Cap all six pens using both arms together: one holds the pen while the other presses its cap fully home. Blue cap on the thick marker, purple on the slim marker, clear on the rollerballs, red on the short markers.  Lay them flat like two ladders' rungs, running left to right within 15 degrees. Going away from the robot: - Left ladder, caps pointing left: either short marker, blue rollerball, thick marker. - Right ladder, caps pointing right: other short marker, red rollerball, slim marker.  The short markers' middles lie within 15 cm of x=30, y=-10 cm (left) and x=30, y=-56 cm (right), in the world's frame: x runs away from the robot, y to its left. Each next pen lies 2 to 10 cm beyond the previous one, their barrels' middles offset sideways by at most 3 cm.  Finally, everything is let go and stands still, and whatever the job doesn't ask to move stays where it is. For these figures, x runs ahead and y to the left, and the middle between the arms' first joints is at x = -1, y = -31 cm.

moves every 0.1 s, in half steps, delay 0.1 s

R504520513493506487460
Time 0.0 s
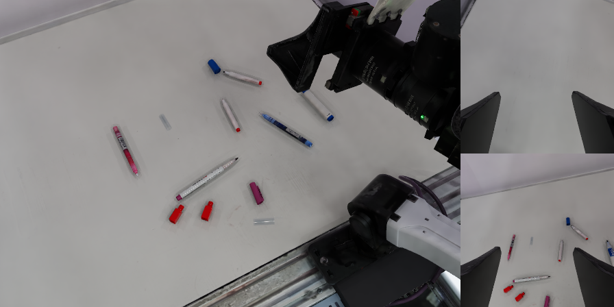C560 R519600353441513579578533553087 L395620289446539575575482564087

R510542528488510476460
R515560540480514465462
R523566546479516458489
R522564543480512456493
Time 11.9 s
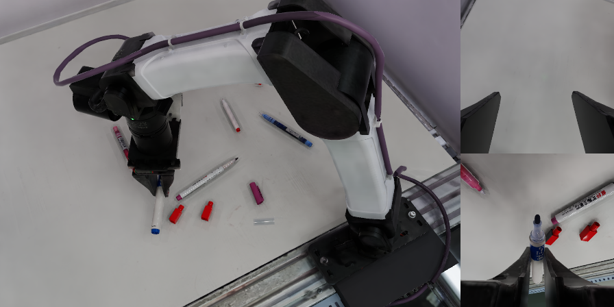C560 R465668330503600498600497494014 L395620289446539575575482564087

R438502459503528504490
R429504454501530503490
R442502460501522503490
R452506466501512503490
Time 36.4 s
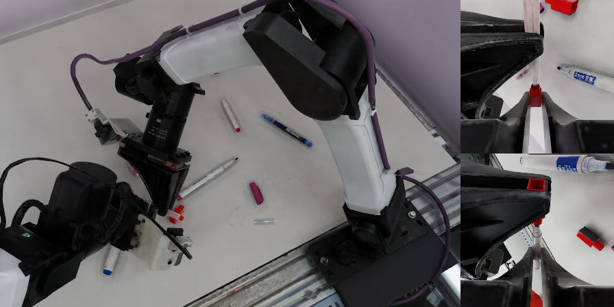C560 R468661320467562429528578555009 L455662328531574560468568434012

hold
hold
R500500500 L507500495500496500490
R499500502 L515500492500492500490
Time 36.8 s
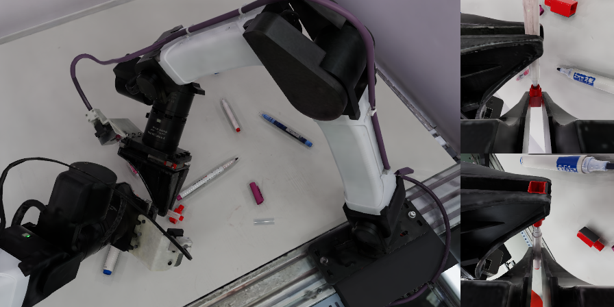C560 R468661319467562429528578555009 L456662328531574560467567434012

R492502507503500504493 L524500488498494499490
R483502511503500506493 L524502488497496496490
R467502521510500516493 L540502485495506493490
R451502529513500523493 L549504480492514489490
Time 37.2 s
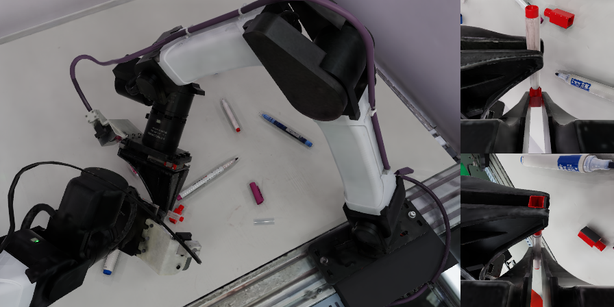C560 R469661319468562428529579555009 L458662326530574561469568433012

R441500535516500531493 L559506474490520485490
R429498542519500537493 L570506469489526483490
R429498542519500537493 L569504471489526483490
R429496542519500537493 L569504471489526483490
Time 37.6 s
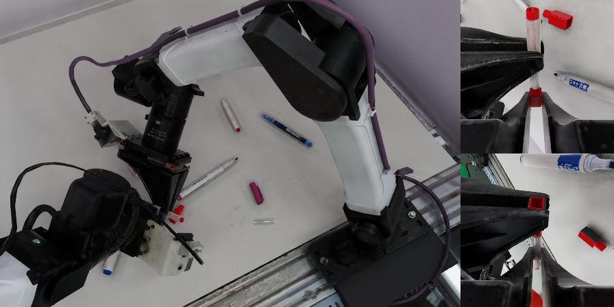C560 R469661319468562429528578556009 L458662326530574560469567433012

R445498532513500527493 L550504481491518486490
R457500525509500521493 L537502490494512490490
R460500524509500521493 L535502489496512491490
R469500520508500515493 L525500495497508494490
R476498515505500512493 L516500499497504496490
R483498511503500508493 L510500503499502497490
R488498510501500507493 L504500505501500498490
R492498507500500504493 L499498506500498500490
R492498507 L499498506
R498498504 L494498508
R502498501499500502493 L487498511502496501490
R507500499 L484498514
R507500499 L487498511
R507498499 L488498510
R507498499 L488498510
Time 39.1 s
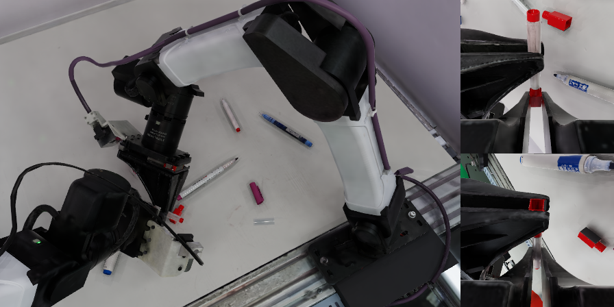C560 R469661319468563429528578556008 L458662326530574560469567433012

R507498499 L487498511
R507498499 L487498511
R507498499 L488498510
R507498499 L488498510
R507498499 L491498509
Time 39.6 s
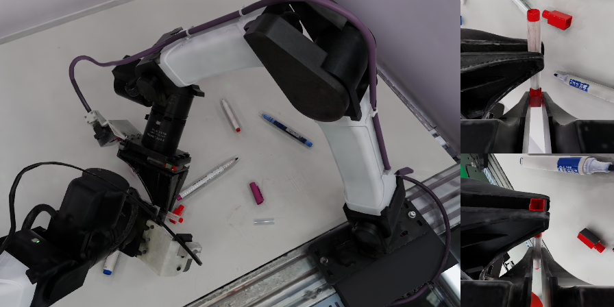C560 R468661319467563429528578556008 L458662326531574560468567433012

R505498498 L491498509
R506500497 L490500506
R506500497 L491500504
R506500497 L491500504
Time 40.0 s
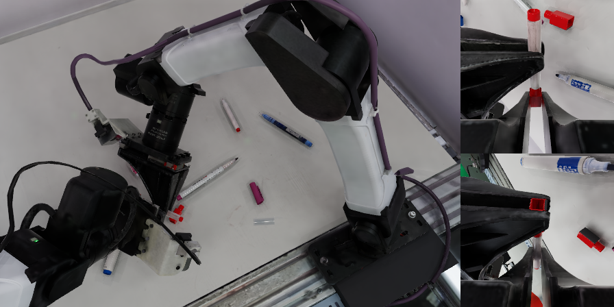C560 R468661319466562429528578556008 L458662327532574560468568434012

R506500497 L491500504
R506500497 L491500504
R506502497499498497527 L492502503
R505500496499498497527 L492502503
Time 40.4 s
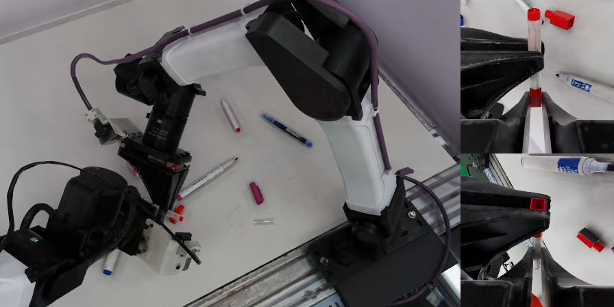C560 R468661319466562429526579556010 L458662327531574560468568434012

R506502497499500497523 L494500503
R496502500 L510500498
R491502504 L518500496
R488500505 L518500496499504497490
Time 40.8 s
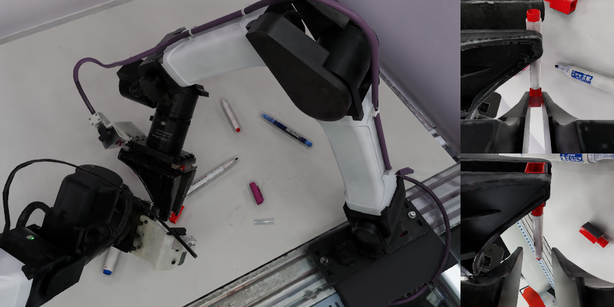C560 R471661318469561428527579555034 L455662328527574562470567432012

R488500505 L514500498
R496486521 L514500498
R506474537 L511496501
R519466559510510498500 L508494502
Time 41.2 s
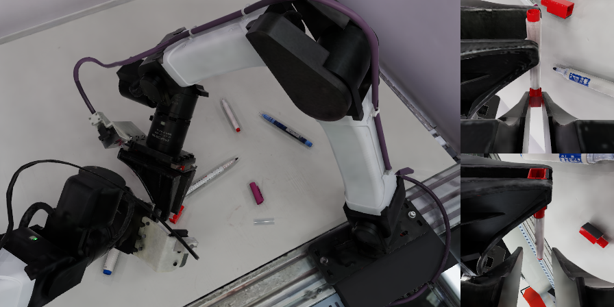C560 R471661319468561428528579555034 L456663327527575561469566432012

R528462580517518498500 L505494503
R534468572518518496500 L504494505
R533478578523518491500 L486494502492494498490
R532492582525520486500 L467494499485484499490
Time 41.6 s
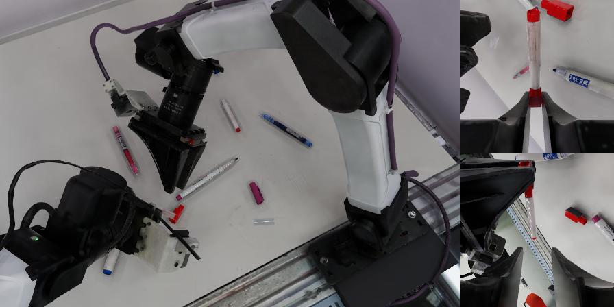C560 R474655331460566436533575557034 L456662327528574561470567432012

R526502575524518485500 L458498494479482501490
R523504586525522482500 L447504490473476500490
R520502592527524483500 L438508485470474502490
R516502590525524482500 L442508486470476500490
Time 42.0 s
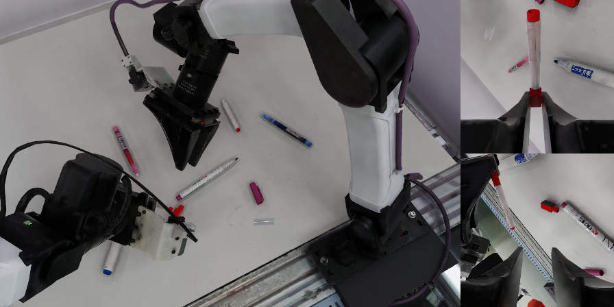C560 R478656342458574447544567560034 L451660328522579557477561424012

R518506595526524480500 L442510486470474502490
R518508600527524478500 L443516484468474501490
R516510599525524479500 L445520485466474500490
R519518602522524475500 L444520486466474500490
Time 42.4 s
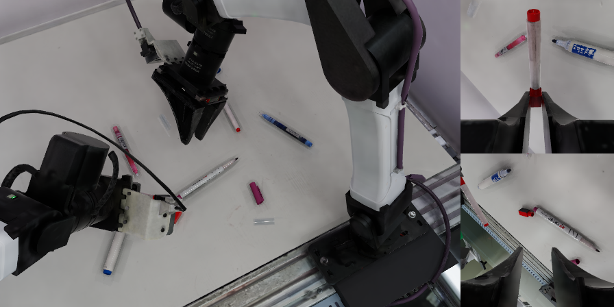C560 R479654355457582463555556562034 L444659329515585551487553416012

R521530601519524472500 L444518486466474500490
R521538601517524468500 L447518486466474500490
R524544601516522465500 L447516486466474500490
R525542603517522464500 L448516487467474499490
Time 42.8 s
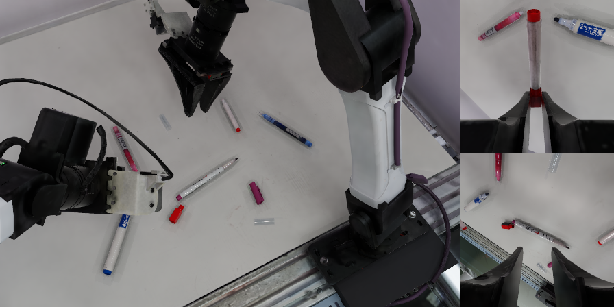C560 R481656369462589476566545560034 L437660331509590543498543410012

R526542606517522464500 L447516486467474499490
R524536576511516470500 L460516481473480500490
R525540574510514469500 L462516482473480500490
R526542575508514468500 L462516482471480499490
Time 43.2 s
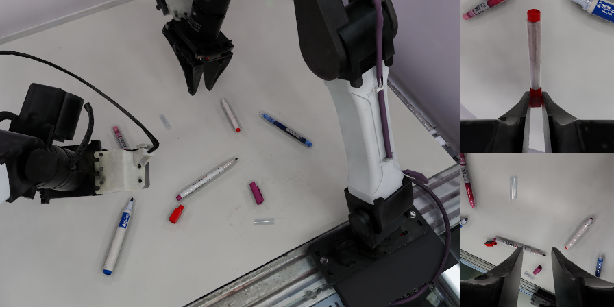C560 R483658381470594486575533558034 L432660333505594535509534406012

R525544594511516465500 L454514489470476498490
R525542574509514471500 L460514486474480498490
R531546570506514467500 L460516481471480499490
R531546570504512466500 L461518480470480498490
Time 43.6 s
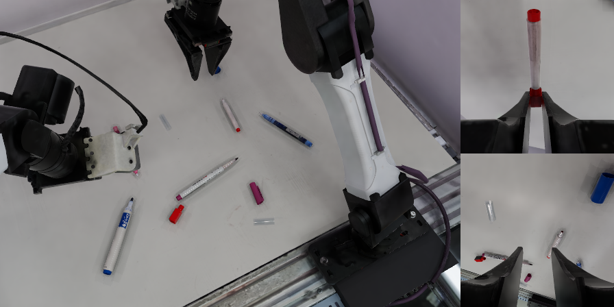C560 R484661393479597493581522555034 L426660335502596527519526405012

R527550586508512463500 L456516488468476497490
R532566586507512461500 L445522494463470497490
R541576573506512458500 L438526493459466497490
R539564543501510464500 L436538493457464496490
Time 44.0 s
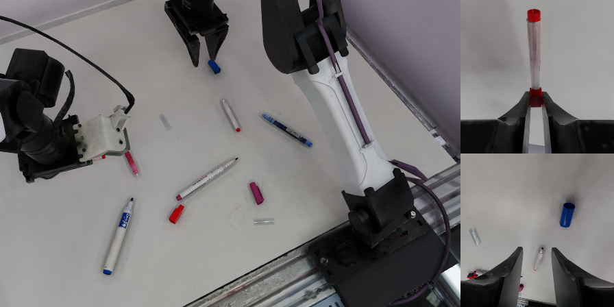C560 R483666407489599500585510552034 L420662339500598517531517406012

R535548519499506472500 L436546489460466495490
R531528501497504480500 L452540475464474495490
R524518501498504486500 L468542470473484495490
R520518506499504488500 L483538468479492496490
